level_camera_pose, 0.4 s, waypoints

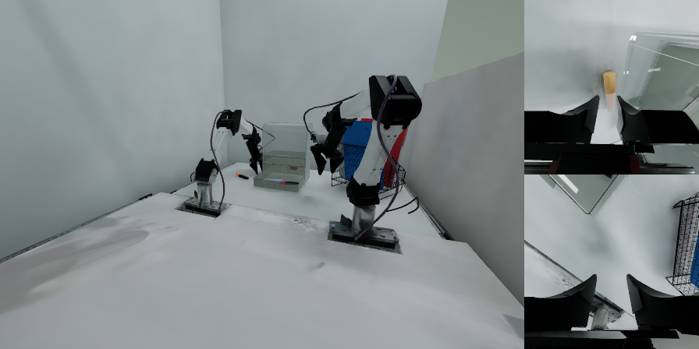R 275 252 885, -18 89 42, 92 0 40, 59. L -12 365 1269, 37 93 8, 90 -33 -30, 34. Camera 399, 0 29 96, 100 0 0
R569563471482589542592500540059 L497591567537593508590467470034

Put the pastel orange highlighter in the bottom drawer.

R569563471482589542592500540060 L499595569537592510589467469034
